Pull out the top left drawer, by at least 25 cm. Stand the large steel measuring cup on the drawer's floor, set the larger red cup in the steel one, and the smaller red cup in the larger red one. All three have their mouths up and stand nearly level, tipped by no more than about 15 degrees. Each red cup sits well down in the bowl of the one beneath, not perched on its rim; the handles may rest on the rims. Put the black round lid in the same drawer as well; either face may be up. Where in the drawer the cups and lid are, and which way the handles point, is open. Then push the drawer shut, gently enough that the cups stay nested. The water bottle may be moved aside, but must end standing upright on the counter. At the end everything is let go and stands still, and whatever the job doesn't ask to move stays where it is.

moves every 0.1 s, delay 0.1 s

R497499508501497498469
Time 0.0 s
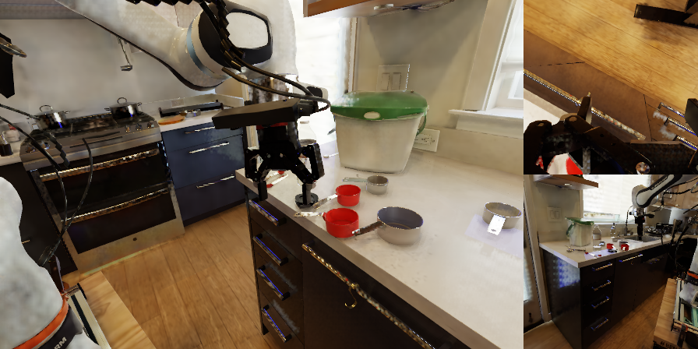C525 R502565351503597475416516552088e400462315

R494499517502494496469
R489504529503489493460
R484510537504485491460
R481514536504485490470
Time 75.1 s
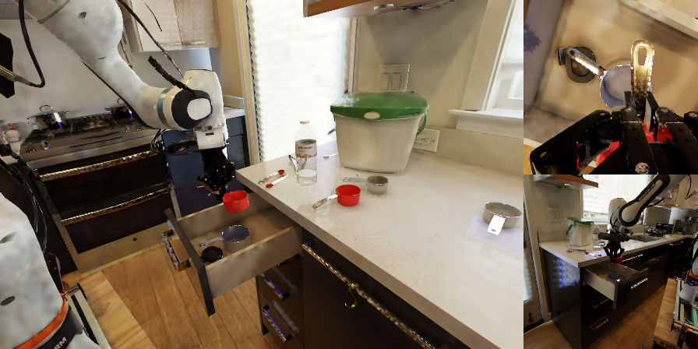C525 R459594417500600499559501581014e406464333

hold
hold
hold
hold
hold
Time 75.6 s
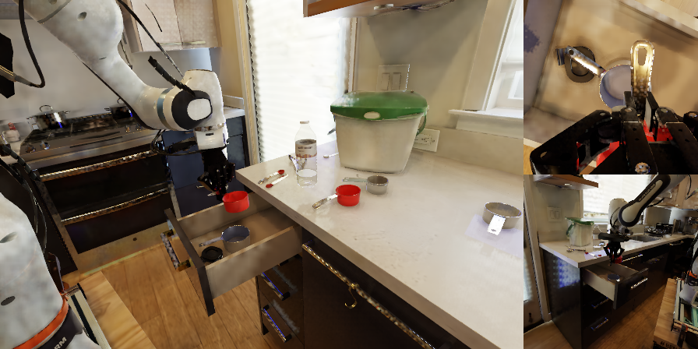C525 R459594417500600500559501581014e406464333

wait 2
R498509502502499503490
R496518505504498505490
R493532508507497509490
R490543510508496512490
R491543510508496512490
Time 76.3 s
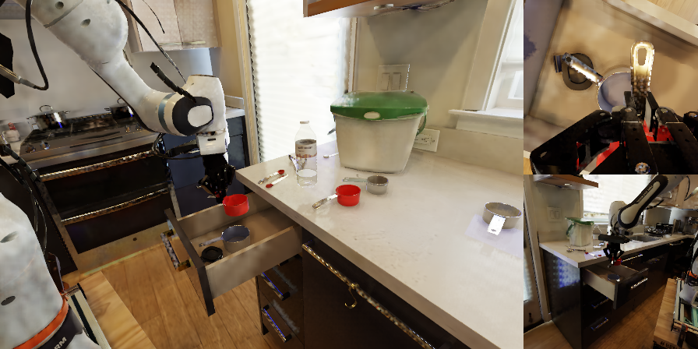C525 R458598418495600503558500581014e408465336

R494546509506497510490
R497544508505497507490
R499533506504498505490
R500529506503499503490
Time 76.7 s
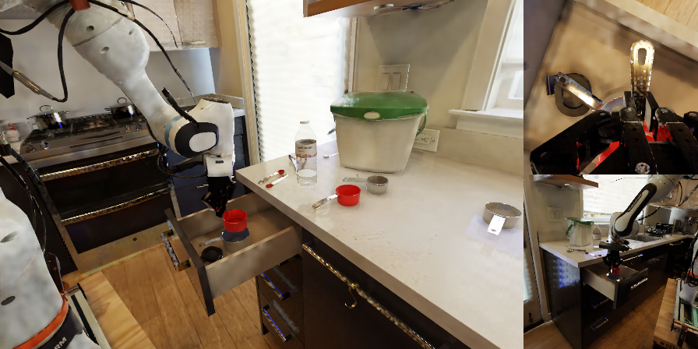C525 R456611419486599508556501583014e413468343

R500524507502499502490
R500521507502499502490
R500515508502499502490
R500514508502499502490
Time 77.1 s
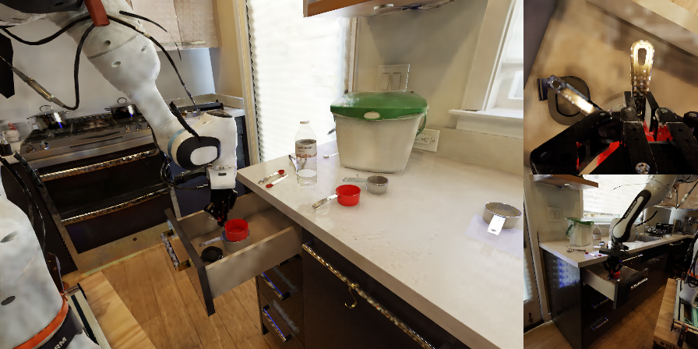C525 R456618419486599509556501583014e416470348

R500512507502499502490
R499512507502499502490
R499512507
R500509507
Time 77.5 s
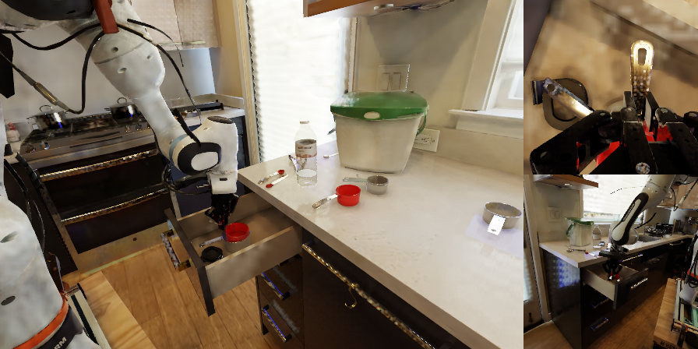C525 R456622419486599509556501583014e418472351

R500509506
R500509506
R500508506
R500507506
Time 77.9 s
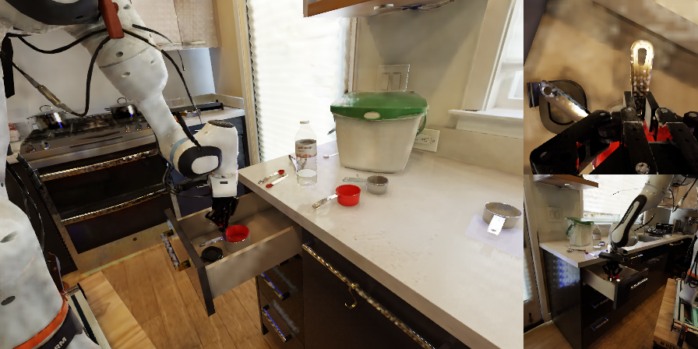C525 R456624420486599509556501583014e419473352

R500505506502500502537
R500503506502500502537
R500502506502500502535
R500501505502500502525
